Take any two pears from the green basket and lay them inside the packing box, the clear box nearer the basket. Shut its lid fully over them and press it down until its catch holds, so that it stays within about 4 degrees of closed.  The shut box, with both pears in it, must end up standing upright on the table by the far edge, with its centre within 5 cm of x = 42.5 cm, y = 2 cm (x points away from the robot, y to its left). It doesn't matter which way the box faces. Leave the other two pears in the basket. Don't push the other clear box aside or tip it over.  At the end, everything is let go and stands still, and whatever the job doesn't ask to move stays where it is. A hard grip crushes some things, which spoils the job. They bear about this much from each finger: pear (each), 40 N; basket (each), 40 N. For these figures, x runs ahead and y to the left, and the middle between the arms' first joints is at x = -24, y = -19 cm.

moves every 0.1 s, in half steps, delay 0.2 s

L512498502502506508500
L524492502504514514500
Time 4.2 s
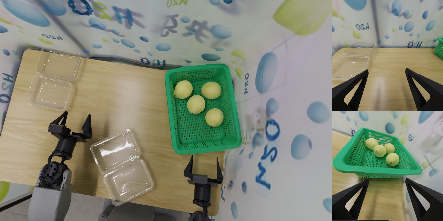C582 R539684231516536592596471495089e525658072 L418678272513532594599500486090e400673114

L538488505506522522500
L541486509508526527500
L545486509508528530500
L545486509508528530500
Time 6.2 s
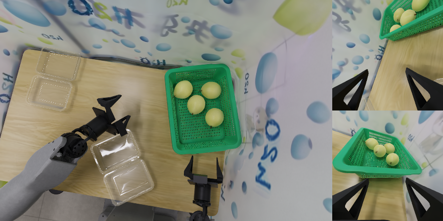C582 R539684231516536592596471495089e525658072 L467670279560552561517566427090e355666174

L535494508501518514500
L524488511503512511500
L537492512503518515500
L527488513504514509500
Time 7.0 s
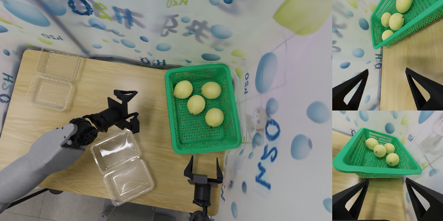C582 R539684231516536592596471495089e525658072 L477671281561565546488565425090e358661194

L546490512501520514500
L556492511500524516500
L551492508499522513500
L555480517500522512500
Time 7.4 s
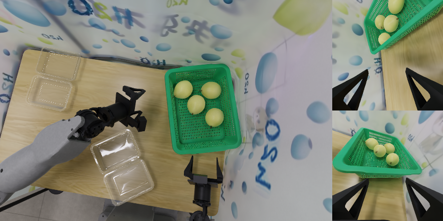C582 R539684231516536592596471495089e525658072 L484672281559572537471562427090e362659204

L561488514497528517500
L573498513496532523500
L583480519498532520500
L584480517498534520500
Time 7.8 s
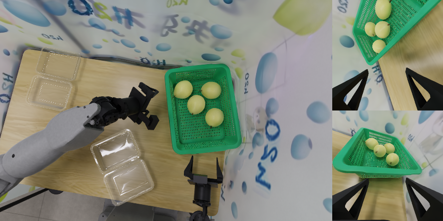C582 R539684231516536592596471495089e525658072 L492672283556579526454555431090e371655215

L582484516496534519500
L580488513495532520500
L581488511495532520500
L584488510495534520500
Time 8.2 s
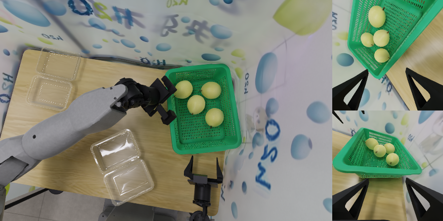C582 R539684231516536592596471495089e525658072 L507671287545589510429542444090e389648231

L584488510494534519500
L582490509494534519500
L581492507495534520500
L576500504495534520500e604432540
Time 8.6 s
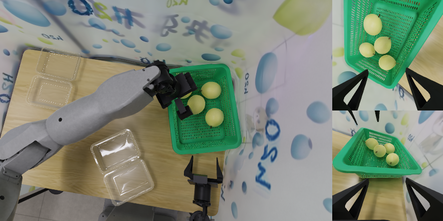C582 R539684231516536592596471495089e525658072 L520671289531595496412527461090e408640241

L569504500494532519500e596428533
L544498504498520512500
L531502506499518511500
L525516493498520512500
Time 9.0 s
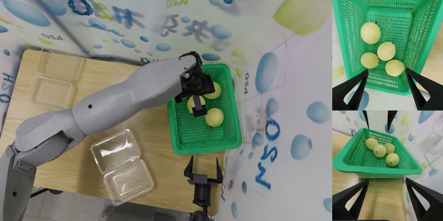C582 R539684231516536592596471495089e525658072 L531673290515598488403513479090e425630247

L517530494497518514500e544462511
L521520487496514507500e529462514
L515506497500510504500
L510496506501508503500
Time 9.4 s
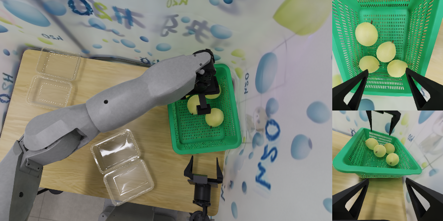C582 R539684231516536592596471495089e525658072 L533680288505599484401504490090e432625248

L505512496498508503500
L507518488498508503500e511476509
L508520486497508505500e510472510
L505512496500508504500
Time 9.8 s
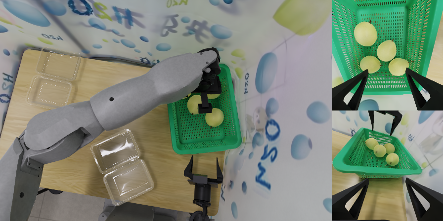C582 R539684231516536592596471495089e525658072 L533680289502599483400501494090e435621249

L511492501
L510498494
L507502492
L507504492
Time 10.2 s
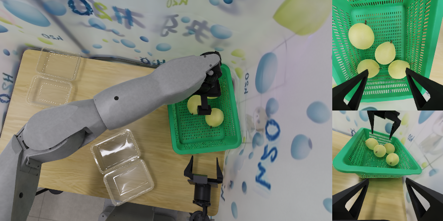C582 R539684231516536592596471495089e525658072 L533681290500599484400499497090e437618250

L507502492
L507502492
L504502493
L503502495
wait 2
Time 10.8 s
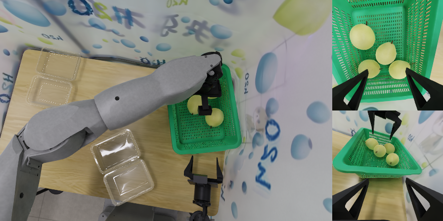C582 R539684231516536592596471495089e525658072 L534681289500599484400499497090e437618250

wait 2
L503520490503508499500
L505540482507514499500
L504558477509516500500
L504562472506514501500e501512494
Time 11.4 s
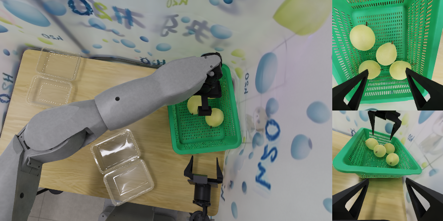C582 R539684231516536592596471495089e525658072 L534684289500599486400500501090e437619250

L503540483502508501500e503502499
L501528494
L503520502
L501526503
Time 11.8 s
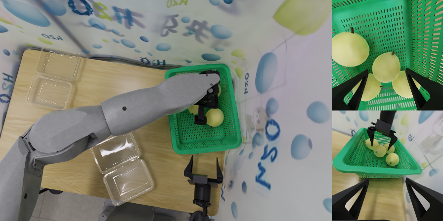C582 R539684231516536592596471495089e525658072 L535694283498599487400499509090e437622248

L496518503
L496520500
L497518501
L499518502
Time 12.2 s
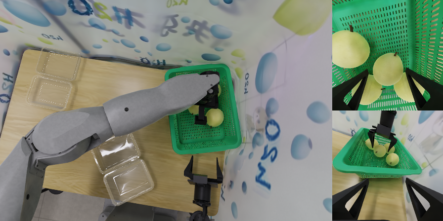C582 R539684231516536592596471495089e525658072 L535697283499599487400500508090e438623248

L497516501
L497514501
L497514501
L499516502e503518490
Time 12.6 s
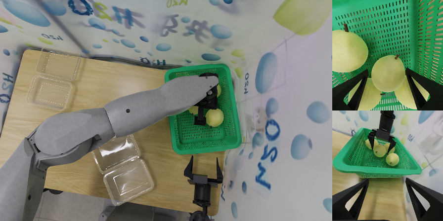C582 R539684231516536592596471495089e525658072 L535700283499599487400500508090e439624247

L499512502e501516489
L499510497500500500495
L497504501502500501495
L498500503502500501493
